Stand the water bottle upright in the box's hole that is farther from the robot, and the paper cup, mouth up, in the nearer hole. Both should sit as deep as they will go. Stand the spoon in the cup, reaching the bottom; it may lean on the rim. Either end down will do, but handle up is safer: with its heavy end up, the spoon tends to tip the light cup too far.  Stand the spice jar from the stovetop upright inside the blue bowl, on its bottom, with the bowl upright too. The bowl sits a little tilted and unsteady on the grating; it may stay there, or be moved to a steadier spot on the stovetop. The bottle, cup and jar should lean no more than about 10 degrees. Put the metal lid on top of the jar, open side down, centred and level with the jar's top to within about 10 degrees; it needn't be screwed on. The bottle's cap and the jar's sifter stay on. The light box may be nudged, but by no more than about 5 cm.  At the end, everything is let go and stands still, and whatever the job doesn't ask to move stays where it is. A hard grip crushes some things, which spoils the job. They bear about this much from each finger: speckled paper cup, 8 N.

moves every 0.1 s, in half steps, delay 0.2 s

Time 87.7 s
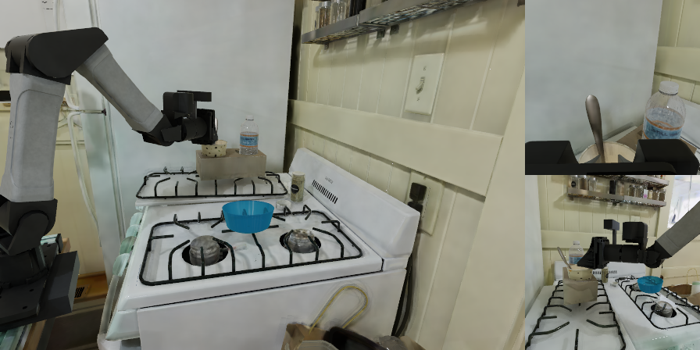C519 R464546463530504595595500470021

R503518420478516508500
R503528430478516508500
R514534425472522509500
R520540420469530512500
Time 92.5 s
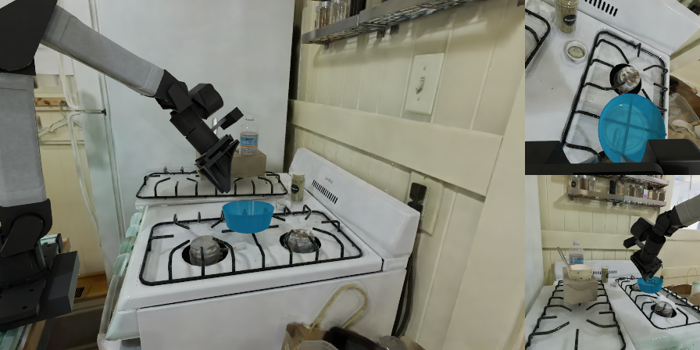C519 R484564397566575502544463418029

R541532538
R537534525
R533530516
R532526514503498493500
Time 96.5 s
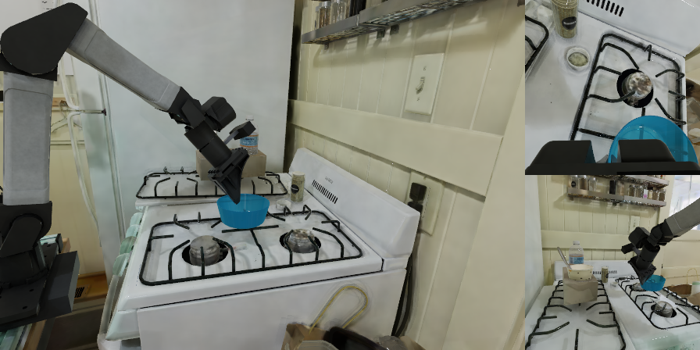C519 R487571399565575509544472415002

R441492485509500499498
R453490491508500497498
R464488493508500497498
R470486492505500497498
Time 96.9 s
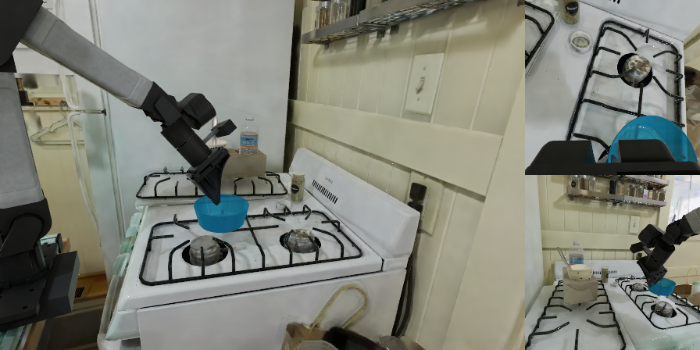C519 R478572395564576510544475414002

R474486491505502497498
R478486493
R478488493
R480488492
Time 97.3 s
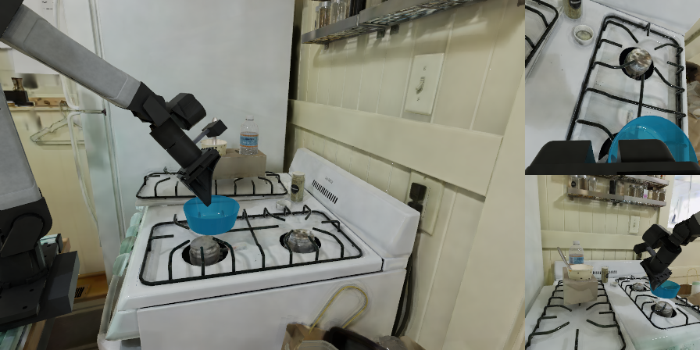C519 R473572393564576512544476414002

R480488492502500496498
R479488490
R484488491
R491486494
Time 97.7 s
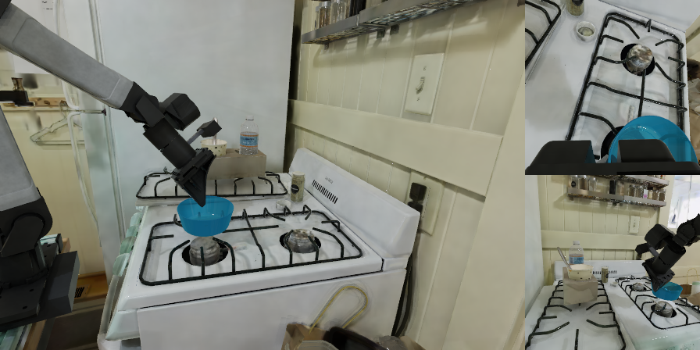C519 R470572392563576513545478413002

R496488498
R498488497
R498488497
R498488497
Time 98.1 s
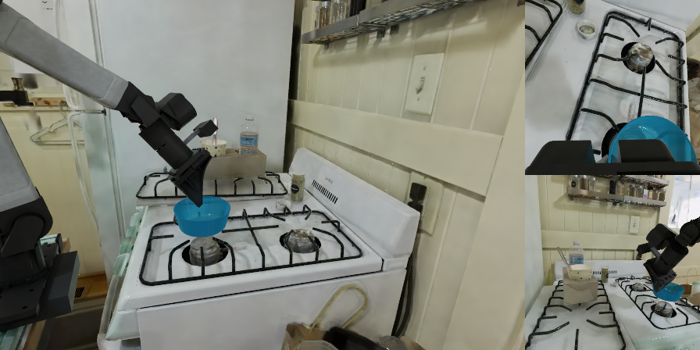C519 R469572392563576513545478413002

R498488497
R499492498
hold
hold
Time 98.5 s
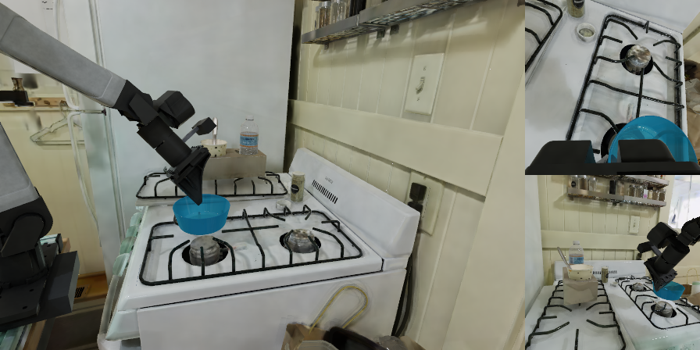C519 R468571392565575513544477413002

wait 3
R501506502
R501510502
R501516504
R502520506503498501498
R506516508
